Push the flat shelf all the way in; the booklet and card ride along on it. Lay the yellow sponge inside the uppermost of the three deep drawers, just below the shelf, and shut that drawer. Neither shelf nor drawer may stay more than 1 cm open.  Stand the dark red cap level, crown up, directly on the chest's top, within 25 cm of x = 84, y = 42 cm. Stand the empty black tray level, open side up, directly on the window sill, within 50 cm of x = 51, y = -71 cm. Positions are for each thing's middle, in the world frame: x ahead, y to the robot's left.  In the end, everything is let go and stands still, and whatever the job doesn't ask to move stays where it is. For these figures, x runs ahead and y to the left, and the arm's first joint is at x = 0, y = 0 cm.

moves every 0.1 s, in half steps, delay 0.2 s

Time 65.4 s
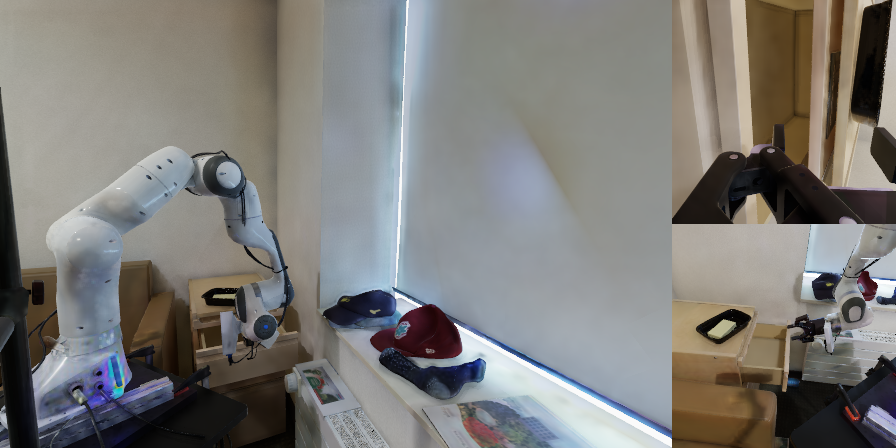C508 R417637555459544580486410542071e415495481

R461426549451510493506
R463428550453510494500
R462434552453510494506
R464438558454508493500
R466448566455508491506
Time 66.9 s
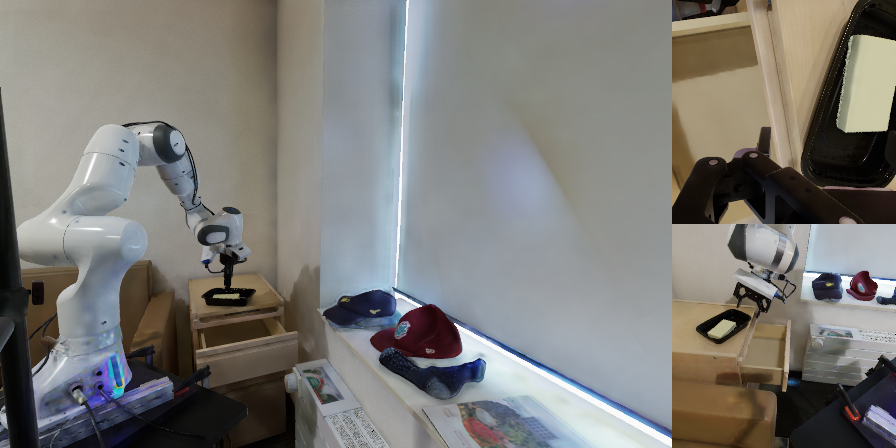C508 R390614592485595528479469593084e369481488

R484542578467508486500
R496538557474508490500
R501538548476506489500
R504538539476506489500
R506534535475506491500
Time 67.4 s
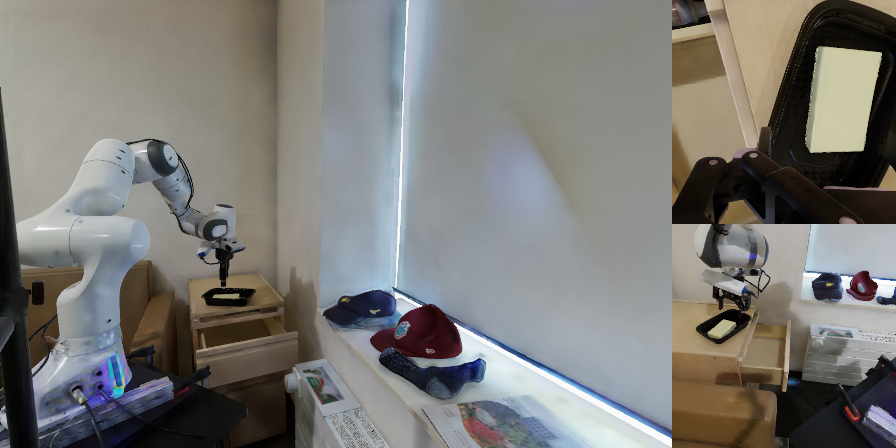C508 R383616606492598516480483596084e361492497

R506532531477506492500
R507530524480506491500
R511530517482506492500
R512530511482506492500
R512528507483506493500
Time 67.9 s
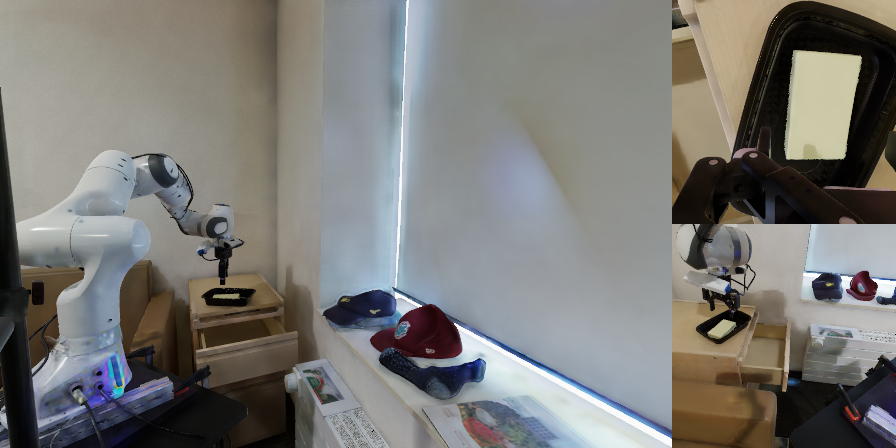C508 R380617613496600509481490598084e359502501

R513528505483506493500
R514528503483506493500
R516526500483504493500
R519526495485504494500
R522524489486504497500
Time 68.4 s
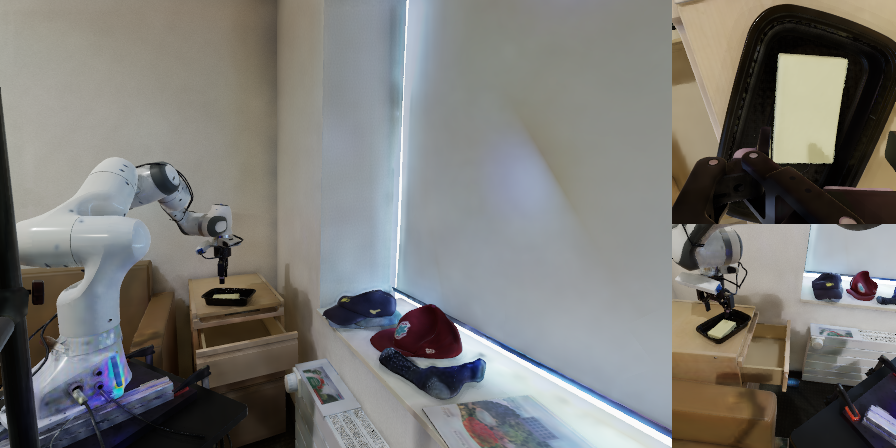C508 R378618617498600506482494598084e358507504

R523524483488504498500
R524522481488504498500
R525522480488504498500
R520520484489504499500
R515514490494504499500
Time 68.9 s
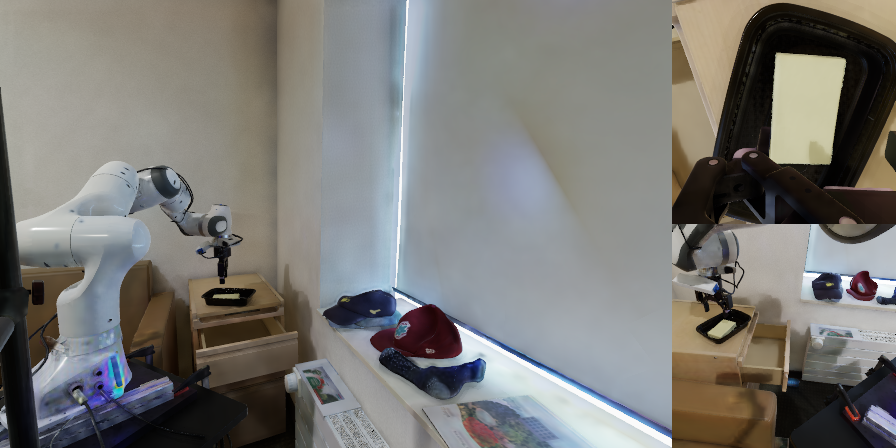C508 R379619617500600502482497598084e359510505

R506508497
hold
R496498500
R496496500
R497496498
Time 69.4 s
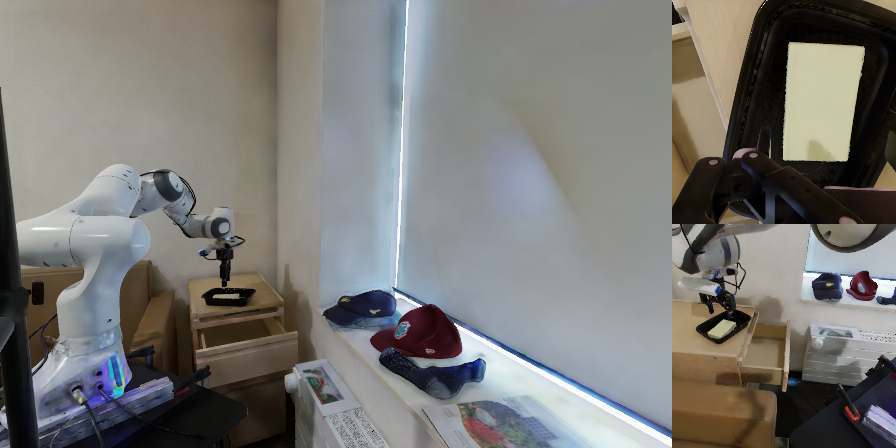C508 R381621616500600500484500599084e360513506

R497498496
R497498496
R497498496
R497498496
R497498496
R497498496
R497498496
R497498496
R497498496
R497498496
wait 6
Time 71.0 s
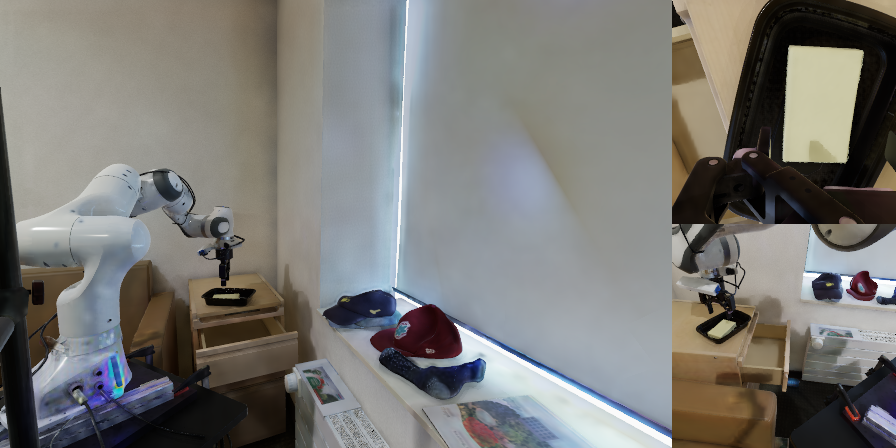C508 R381621615500600499484501599084e360512505

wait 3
R500522504
R500544504
R499562506
R500574509502502501500
R500572512
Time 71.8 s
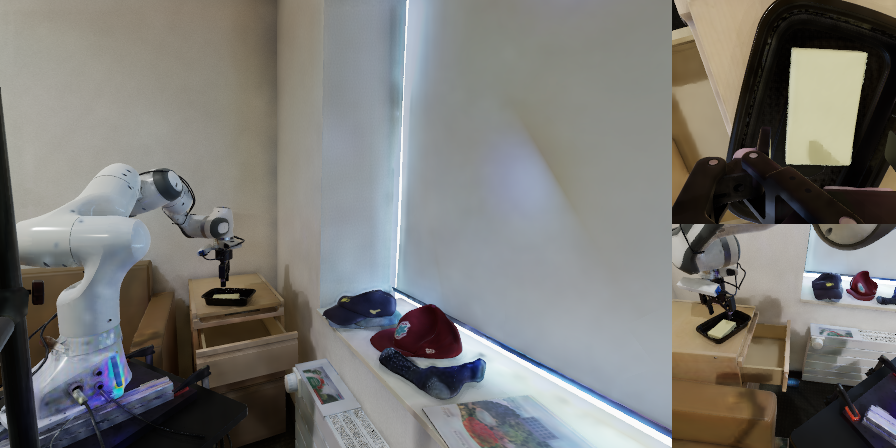C508 R380623614500600499484501599084e359513506

R500564516
R500552521
R500542525
R499534527504504505500
R499532527504504505500
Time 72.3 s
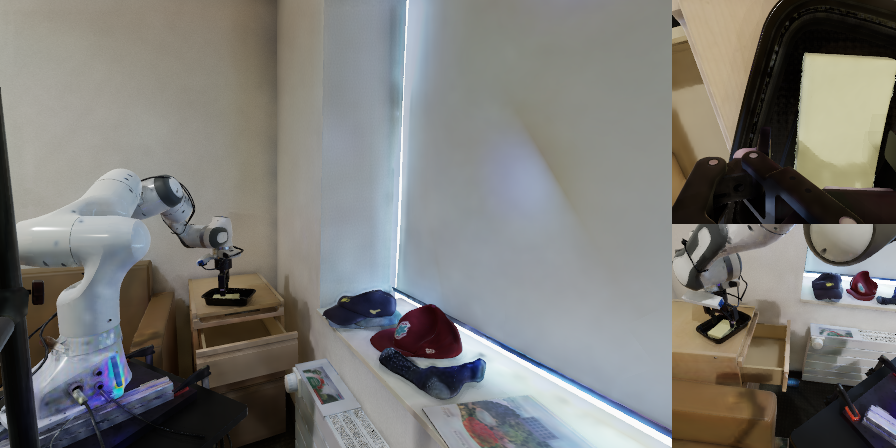C508 R381633613502600498484502599084e359517507

R497532526504502505500
R498532524504502505500
R498534524504502505500
R498528524504502505460
R498522524504502505460
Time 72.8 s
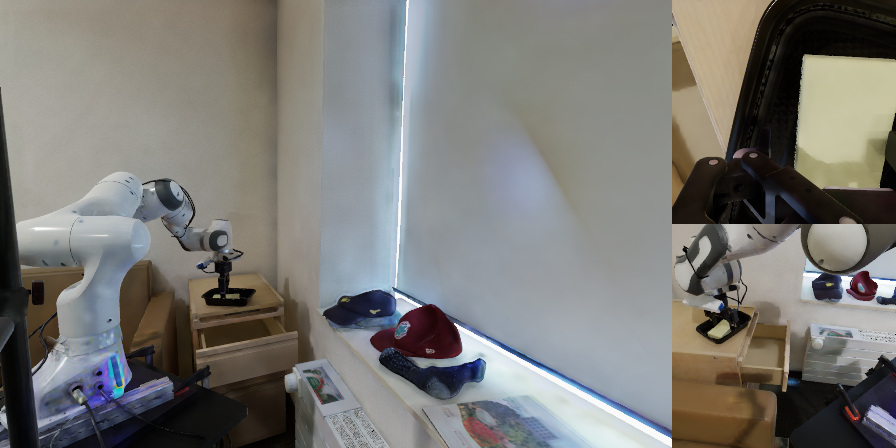C508 R381636613502600498484503599084e359520507

R498518524504502505460
R499516522503504506460
R499516518504502505460
R500516512501502503460
R497520505501500503462
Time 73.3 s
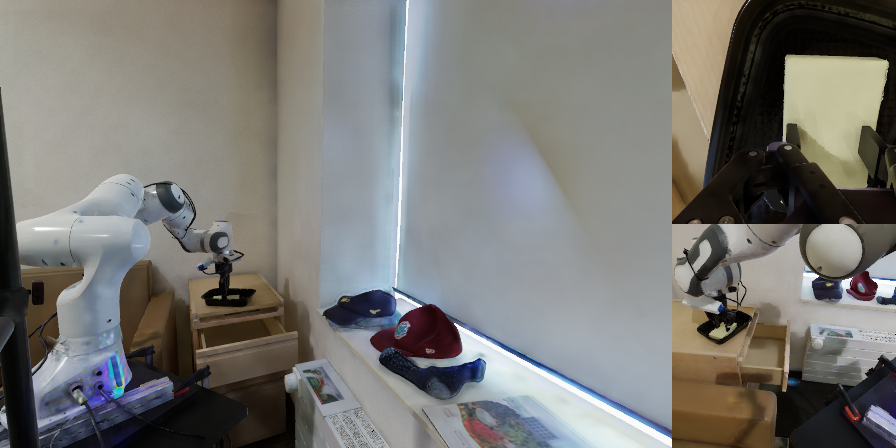C508 R381636615501600500485500599038e360522508

R495522504499500502472
R494522503499500502483
R492522502499498502494
R492520502
R493520501
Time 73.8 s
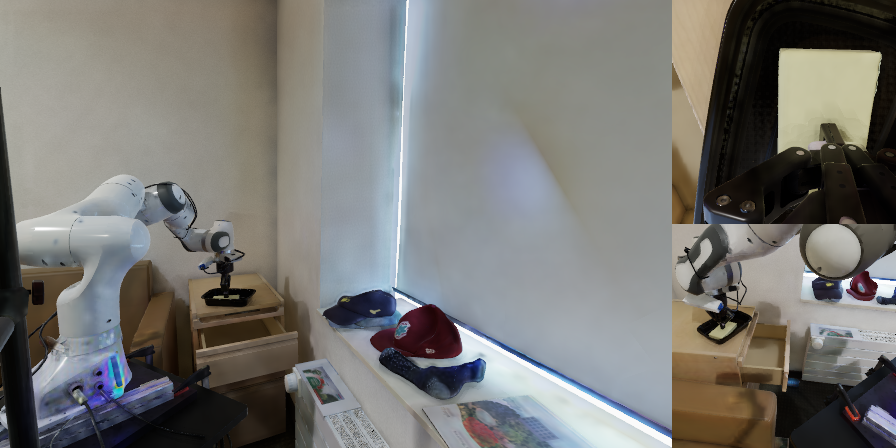C508 R381636616501600500486500599000e360522508

R493522501
R493522501
R493522501
R493522501
R493522501
R493522501
R493522501
R493522501
R493522501
R493522501
R493522501
R493522501
R493522501
R493506501499498502540
R491492500499498502540
R490482497498498503540
R490472494498498503540
R488462493498496503540
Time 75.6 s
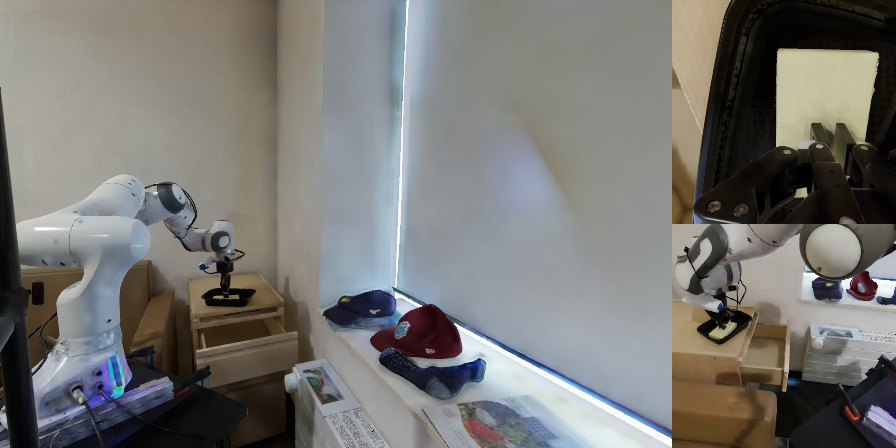C508 R381636616501600500485500599023e360522508

R487454490498496503540
R488456489496496503540
R487462486496496503532
R490470485496496503522
R491476483496496503512
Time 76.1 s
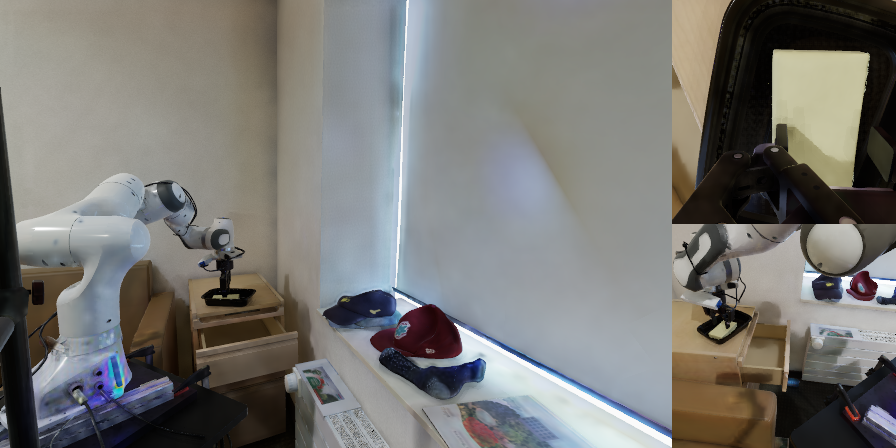C508 R381633617500600501486499599073e360521507

R493480484
R492480486
R492480489
R495482493
R498490495
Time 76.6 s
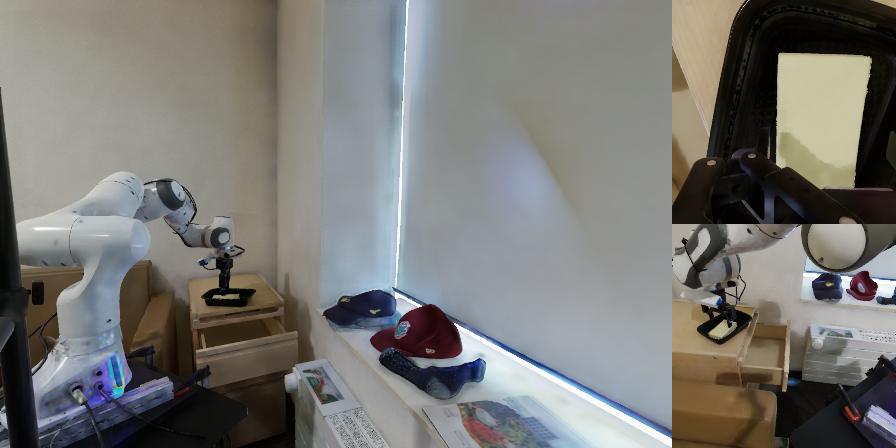C508 R380631616499600500484500599085e360519507

hold
R503504499
R502506501
R501504503
R501502507
